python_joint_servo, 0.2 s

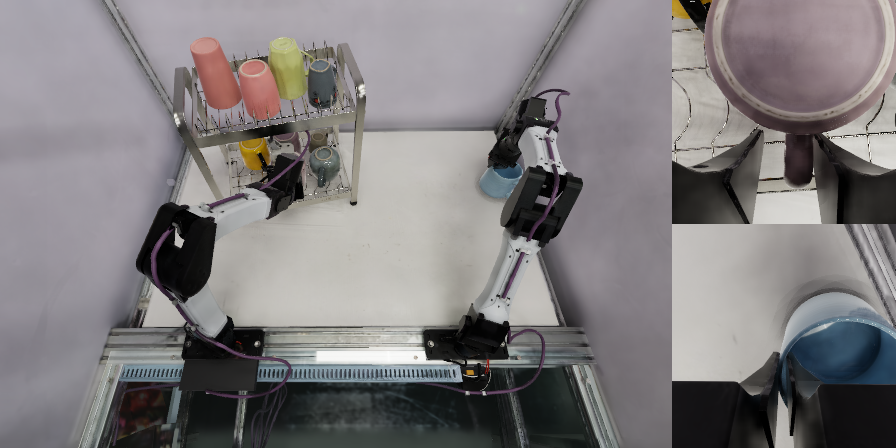R joints -19 134 120 -46 -1 15, 526 -473 82, 49 -15 -86, -53 -84 -15, 6. L joints -27 102 63 -5 -27 -21, 430 164 95, 79 11 -60, 12 -99 -3, 38. Camera -125 2 848, 50 2 -87, 0 -100 -2
right.servo_j([-0.328, 2.343, 2.095, -0.801, -0.009, 0.270])
right.gripper.move(0.006)
left.servo_j([-0.468, 1.772, 1.094, -0.084, -0.467, -0.369])
left.gripper.move(0.038)

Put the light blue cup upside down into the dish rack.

right.servo_j([-0.266, 1.995, 1.658, -0.555, -0.140, -0.030])
right.gripper.move(0.000)
left.servo_j([-0.541, 1.608, 0.982, -0.001, -0.572, -0.354])
left.gripper.move(0.039)
